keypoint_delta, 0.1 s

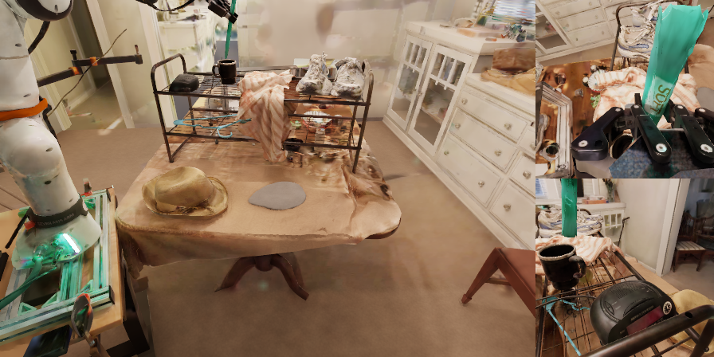R -123 110 1168, 74 66 9, -7 20 -98, 32. Camera 675, 0 57 82, 100 0 0

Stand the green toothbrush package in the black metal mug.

R487496542502501466509485527
